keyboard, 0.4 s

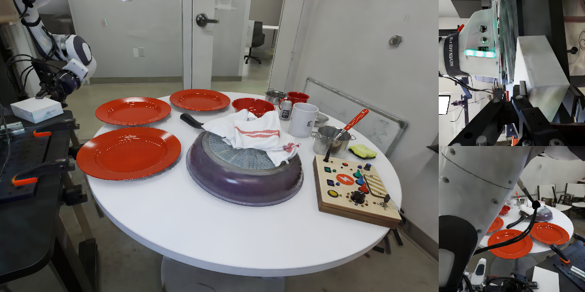R -568 316 735, -2 18 -98, 1 98 18, 42. Camera 365, 4 52 86, 100 -7 0

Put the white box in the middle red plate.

> r2 x39
